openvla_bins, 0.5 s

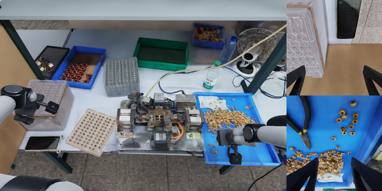R 377 205 849, -1 31 95, -100 0 -1, 49. L -486 83 785, -33 57 75, -2 79 -62, 86. Camera 877, 0 -62 -78

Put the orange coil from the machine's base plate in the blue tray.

130 123 116 128 128 128 143 128 128 128 128 128 128 245
